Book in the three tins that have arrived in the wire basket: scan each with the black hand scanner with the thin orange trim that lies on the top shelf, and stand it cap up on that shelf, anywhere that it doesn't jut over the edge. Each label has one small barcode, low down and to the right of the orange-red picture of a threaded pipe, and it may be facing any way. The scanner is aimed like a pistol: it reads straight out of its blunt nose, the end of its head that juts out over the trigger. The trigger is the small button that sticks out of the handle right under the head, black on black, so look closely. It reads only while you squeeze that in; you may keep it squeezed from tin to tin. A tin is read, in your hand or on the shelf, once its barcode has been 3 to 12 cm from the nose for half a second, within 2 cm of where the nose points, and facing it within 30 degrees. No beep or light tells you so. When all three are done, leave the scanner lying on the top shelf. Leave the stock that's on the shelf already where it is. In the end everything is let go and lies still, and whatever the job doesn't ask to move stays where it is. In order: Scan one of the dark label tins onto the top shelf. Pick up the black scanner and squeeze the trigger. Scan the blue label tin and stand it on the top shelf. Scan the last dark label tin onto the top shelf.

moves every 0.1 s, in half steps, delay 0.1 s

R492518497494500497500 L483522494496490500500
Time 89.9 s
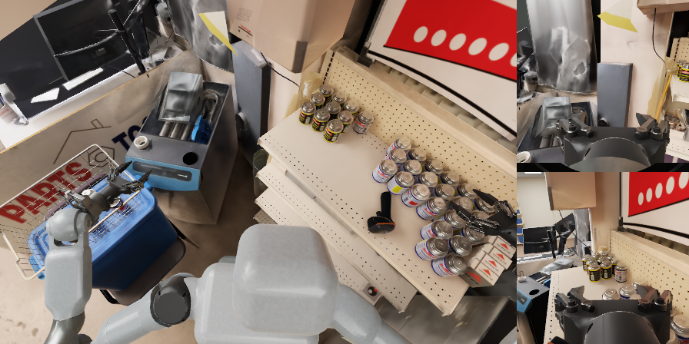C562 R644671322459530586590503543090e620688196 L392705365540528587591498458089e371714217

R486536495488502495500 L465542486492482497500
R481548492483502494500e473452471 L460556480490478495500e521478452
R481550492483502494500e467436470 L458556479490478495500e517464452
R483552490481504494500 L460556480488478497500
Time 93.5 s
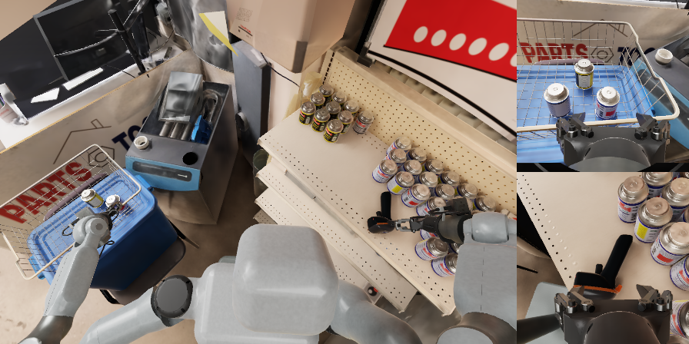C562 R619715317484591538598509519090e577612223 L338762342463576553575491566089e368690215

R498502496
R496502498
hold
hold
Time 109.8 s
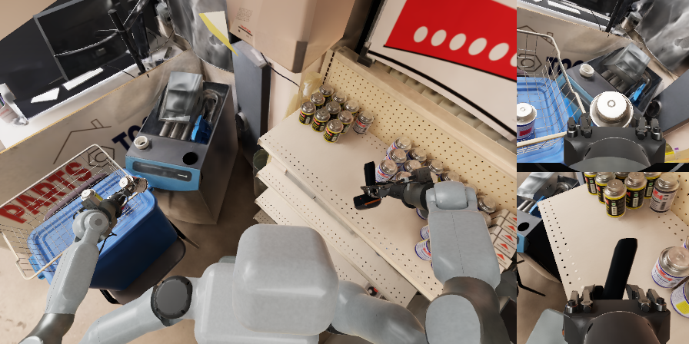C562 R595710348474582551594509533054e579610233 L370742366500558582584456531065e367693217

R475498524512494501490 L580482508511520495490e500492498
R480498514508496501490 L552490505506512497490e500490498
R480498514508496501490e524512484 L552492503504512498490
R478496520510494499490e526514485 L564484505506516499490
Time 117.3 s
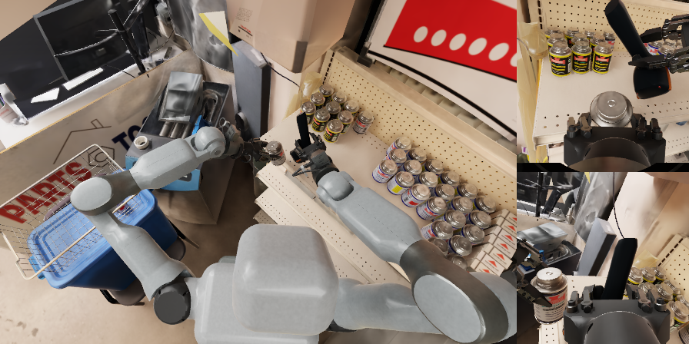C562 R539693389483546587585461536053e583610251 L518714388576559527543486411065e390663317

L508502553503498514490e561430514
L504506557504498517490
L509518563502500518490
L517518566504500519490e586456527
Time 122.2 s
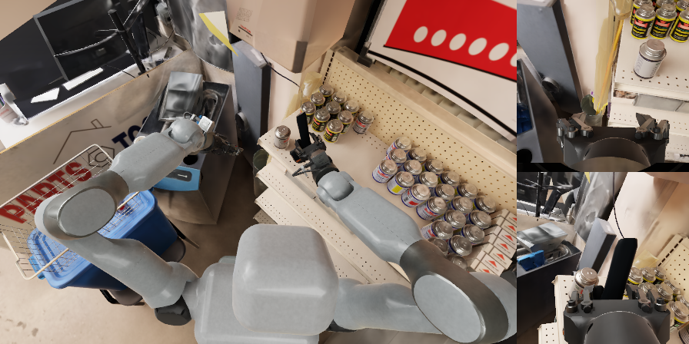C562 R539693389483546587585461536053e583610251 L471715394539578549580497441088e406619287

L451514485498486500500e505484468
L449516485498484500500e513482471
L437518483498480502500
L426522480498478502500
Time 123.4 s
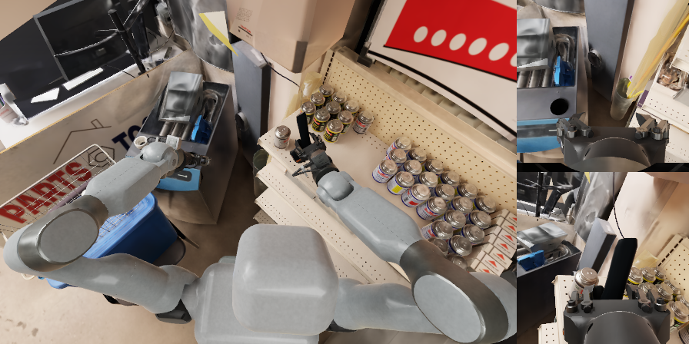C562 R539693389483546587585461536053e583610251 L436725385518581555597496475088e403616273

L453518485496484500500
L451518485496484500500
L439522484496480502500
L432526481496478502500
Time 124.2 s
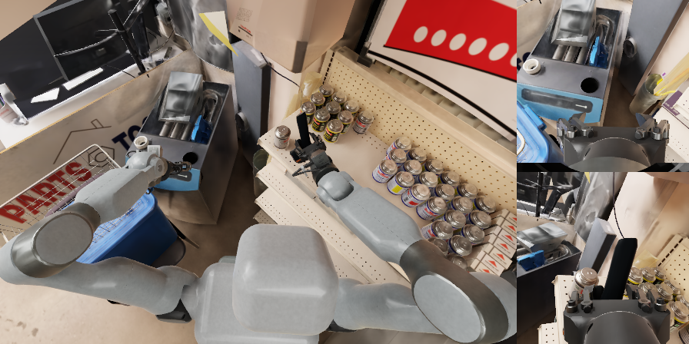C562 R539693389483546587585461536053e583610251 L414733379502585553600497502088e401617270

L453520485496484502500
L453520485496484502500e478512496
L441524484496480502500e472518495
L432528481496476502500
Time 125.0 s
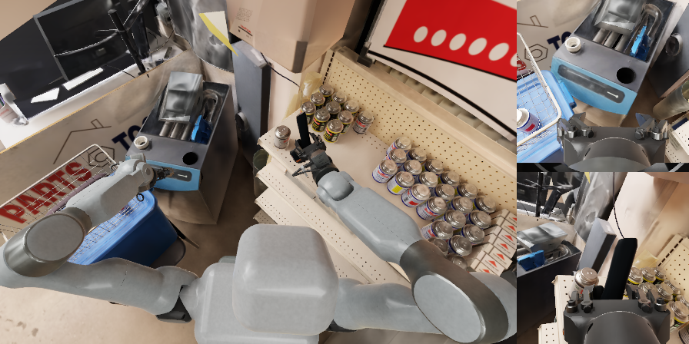C562 R539693389483546587585461536053e583610251 L392743373486587547596500529088e395621270

L453518489498484502500
L451520487498482504500
L439524484498478504500e458534494
L430530479496476504500e445544488
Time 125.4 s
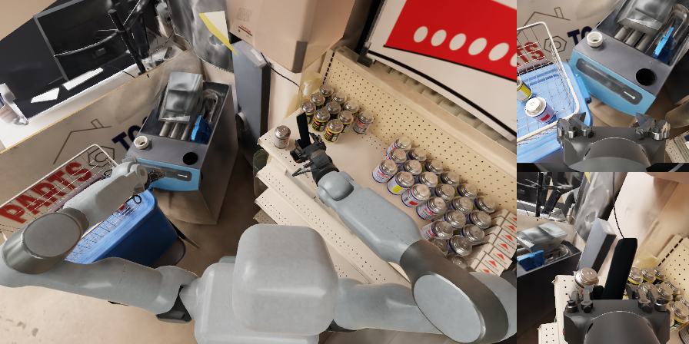C562 R539693389483546587585461536053e583610251 L380747370477587543590503543088e391624271

L457520489498484500500
L455516491500484502500
L439524484500480504500e462538494
L430532479497476506500e449552489
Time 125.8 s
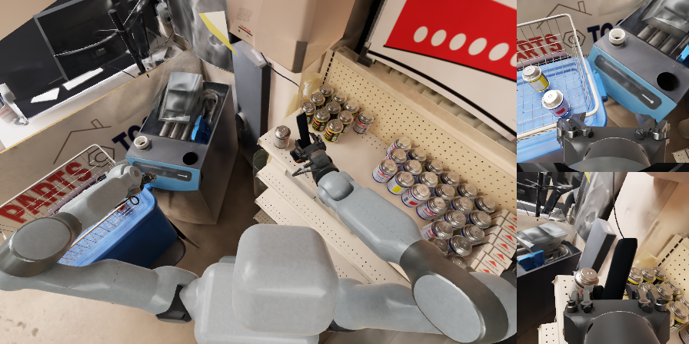C562 R539693389483546587585461536053e583610251 L369751367470587538584506554088e384630270

L455520489500482502500
L455516491500484504500
L439524484497480506500e461548492
L430532479497476506500e449566487
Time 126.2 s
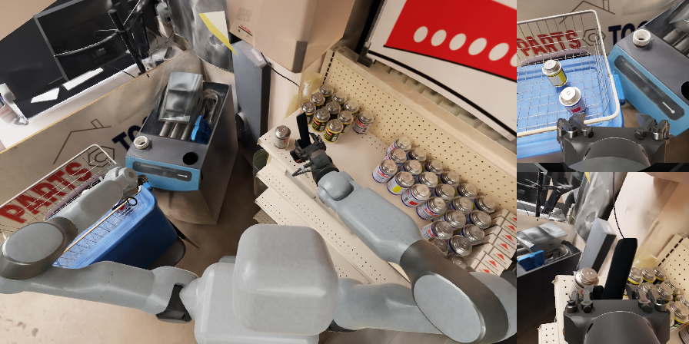C562 R539693389483546587585461536053e583610251 L358756363461587532575510565088e378637269

L457522491502484502500
L454514493502484504500
L445520486499480506500e467554488
L446526482500480504500e460568482
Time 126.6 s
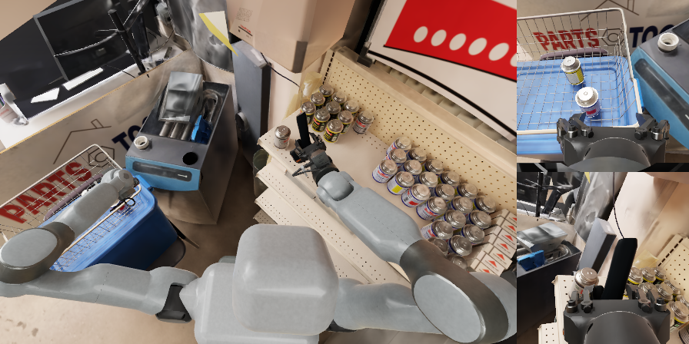C562 R539693389483546587585461536053e583610251 L346761360454585525564512576088e371647267

L463520492502486502500
L470506497502490504500
L477508494500492502500e477546486
L479510494500492502500e474556479
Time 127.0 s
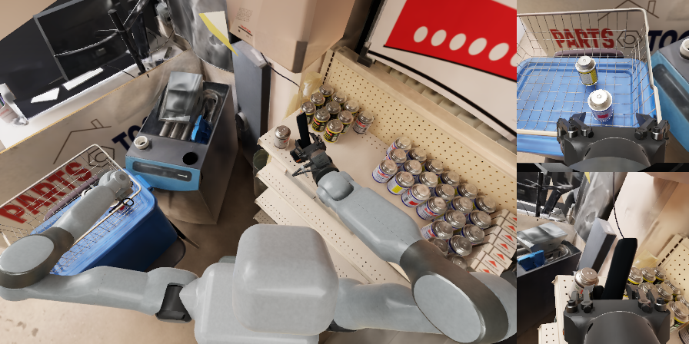C562 R539693389483546587585461536053e583610251 L341763359451584522559513580088e367655265

L484510498502494500500
L484502500502494502500
L484504496e487536491
L486508495500496502500e483544486
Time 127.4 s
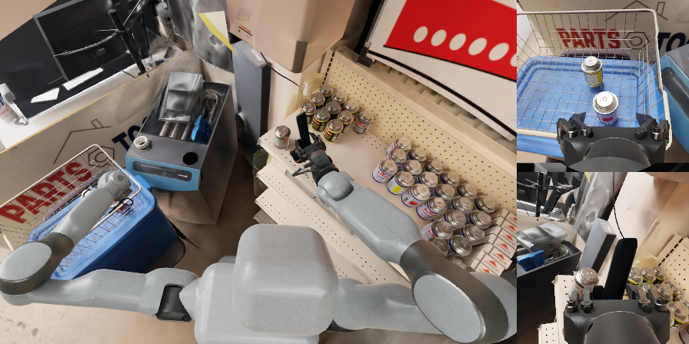C562 R539693389483546587585461536053e583610251 L338764358449583521556513582088e364661263

L488508497500494500500
L486504499
L490502499
L498504498e496514496
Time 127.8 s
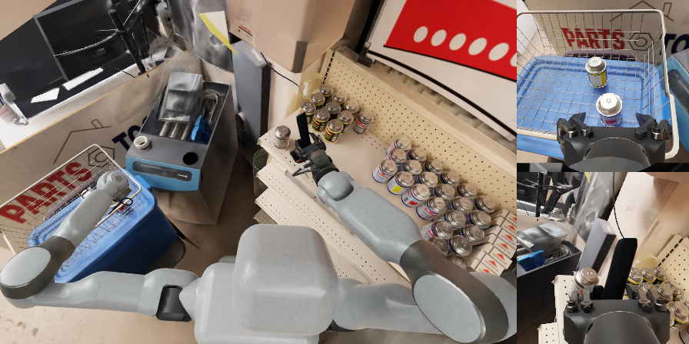C562 R539693389483546587585461536053e583610251 L336766357448583520553513584088e362667262

L500502500e496514496
hold
hold
hold
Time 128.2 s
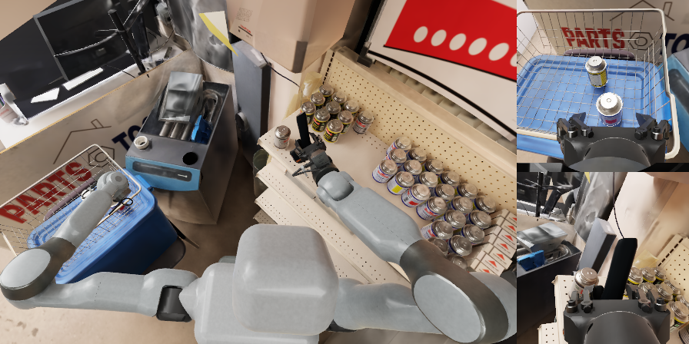C562 R539693389483546587585461536053e583610251 L336766357449583520553513583088e361669262

hold
L477518508500494496500
L458538518501488490500
L465532510501490492500
L467534509501492494500e488574497
L466548515501494492500e491572507
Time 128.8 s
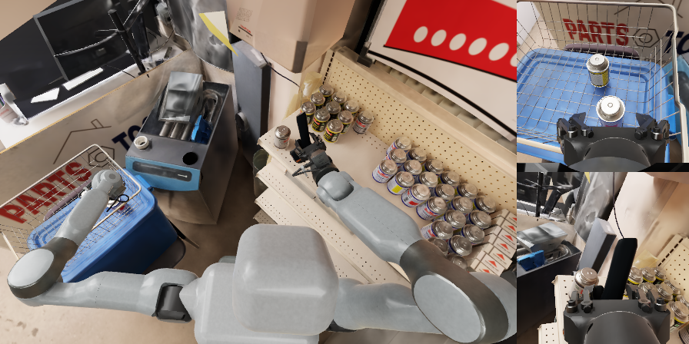C562 R539693389483546587585461536053e583610251 L329771361451586517550511586088e360677264

L461568510501490488500
L469538509501492494500
L478534502
L490542501e502502518
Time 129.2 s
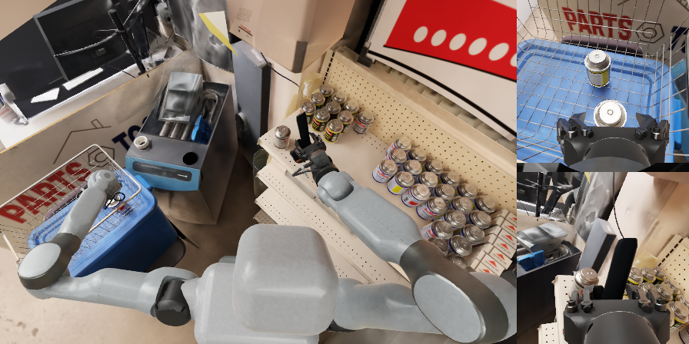C562 R539693389483546587585461536053e583610251 L324782363455588516546507588088e360681268

L493546493e501512514
L494536497
L496528500
L498514502
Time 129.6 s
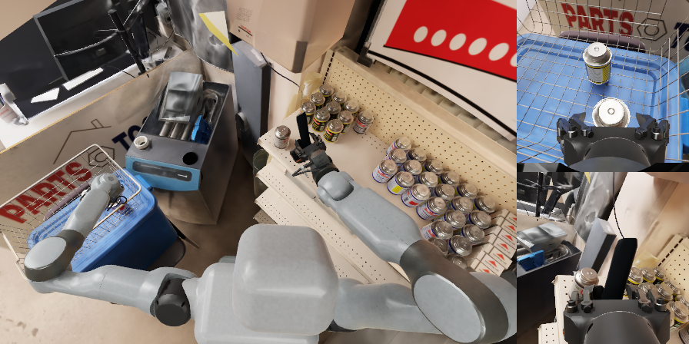C562 R539693389483546587585461536053e583610251 L323789362455588515546508588088e360681272

L498512500
L498512502e498512500
L498514500e498514500
L498516498
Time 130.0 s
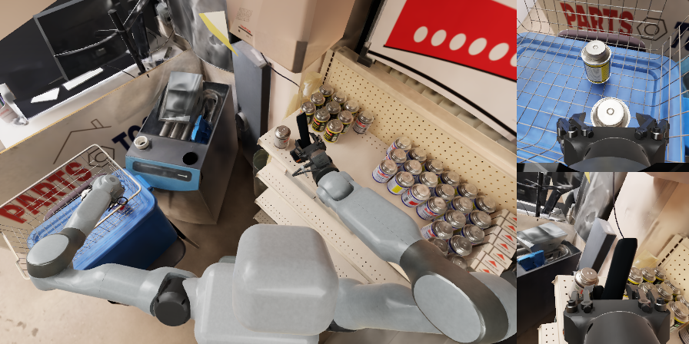C562 R539693389483546587585461536053e583610251 L322792362455588515546508588088e360681273

L498516500
L498514502
L498508502
Le498508496
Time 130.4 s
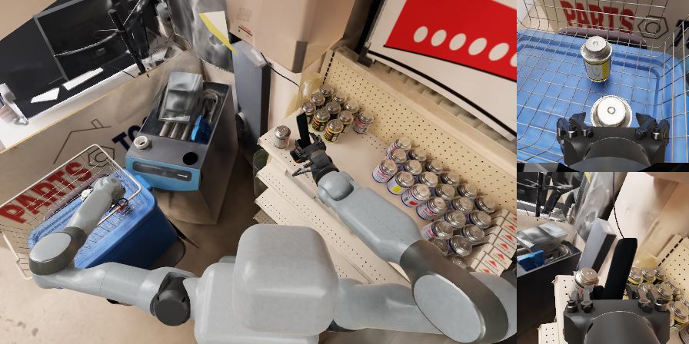C562 R539693389483546587585461536053e583610251 L322794362455588515546508588088e361682274

Le499510494
hold
hold
hold
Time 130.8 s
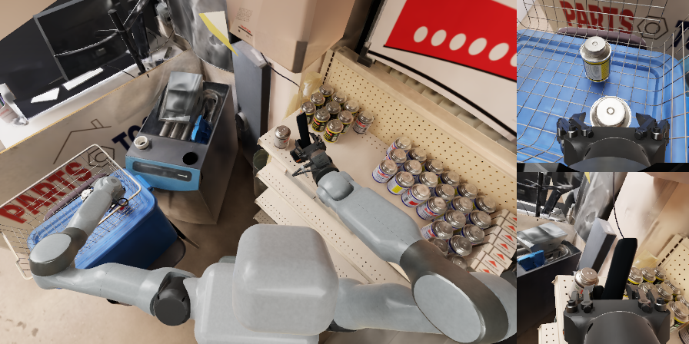C562 R539693389483546587585461536053e583610251 L322794362455588515546508589088e360683274

hold
hold
L500500500500500500460
L500500498500500500460
L500500498500500500460
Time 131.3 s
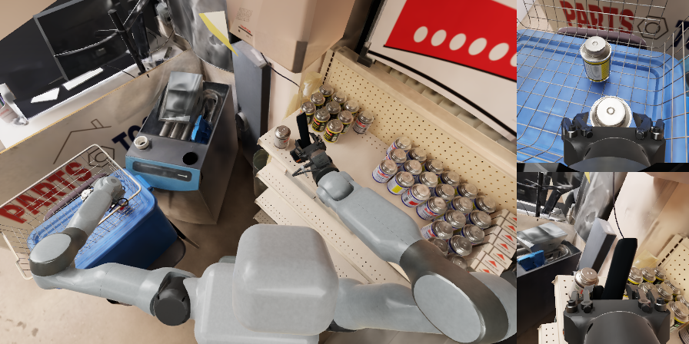C562 R539693389483546587585461536053e583610251 L322794362455588515546508589065e360683274

L500500500500500500460
L502500500500500500460
L502500500500500500460
L500480502
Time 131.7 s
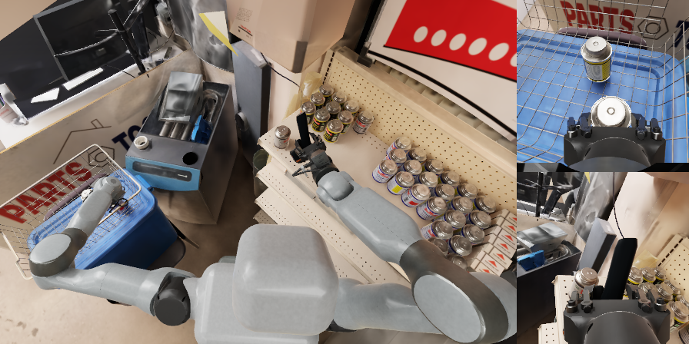C562 R539693389483546587585461536053e583610251 L322794362455588515546508589065e360683272

L499458506500502500490
L498424518506510501490
L500402522508516499490
L505394525512522497490
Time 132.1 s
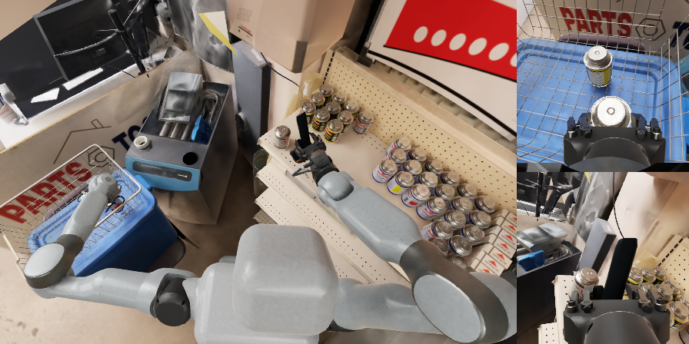C562 R539693389483546587585461536053e583610251 L321780362457588519553508584065e359692263

L509388529516528500490
L519402526516530500490
L528414523514530501490
L519450512508518501490
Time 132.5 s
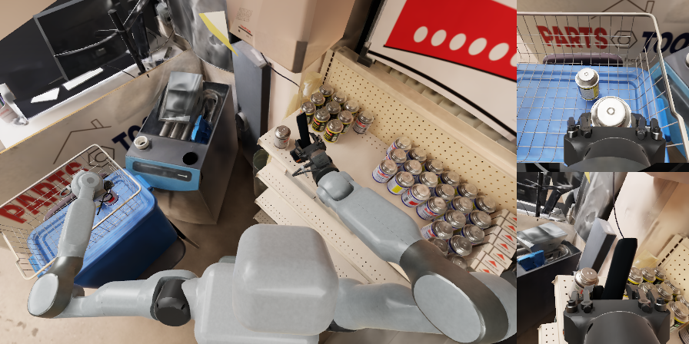C562 R539693389483546587585461536053e583610251 L324765365461586533567502574065e359700253

L512476505502510502490e499476490
L509484509502506500490
L505492509
L500496504e500510500
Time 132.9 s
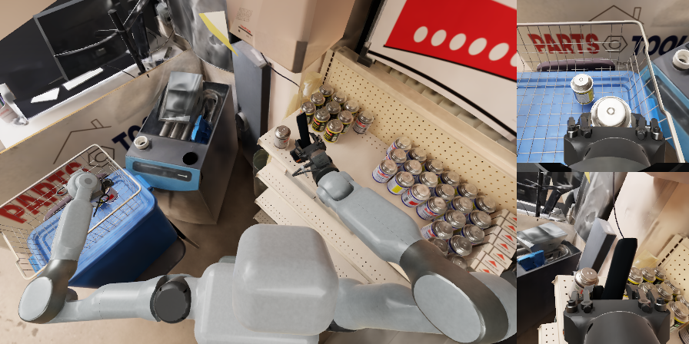C562 R539693389483546587585461536053e583610251 L325763365462586535569502572065e358696251

L502496504e502514500
L501494506e502516502
L499494506
L498496502
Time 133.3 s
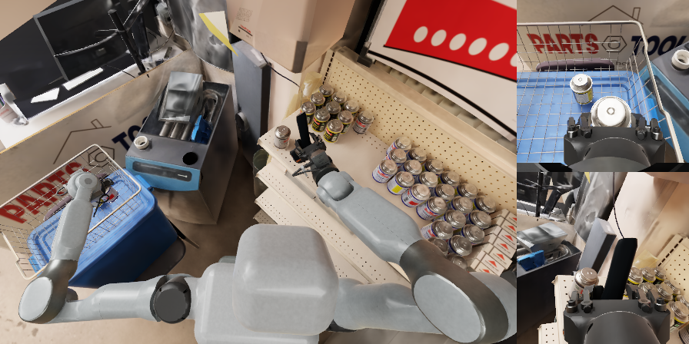C562 R539693389483546587585461536053e583610251 L325762365462586535570501572065e358696251

Le500512500
Le502516500
Le502516500
Le500514500
